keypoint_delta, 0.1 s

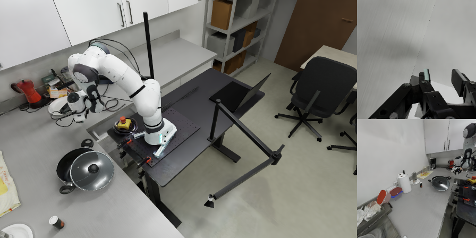R -713 1099 1057, -23 91 34, 46 -20 87, 33. Camera 1187, 0 72 69, 100 0 0

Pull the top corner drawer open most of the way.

R510497517514501515539509486
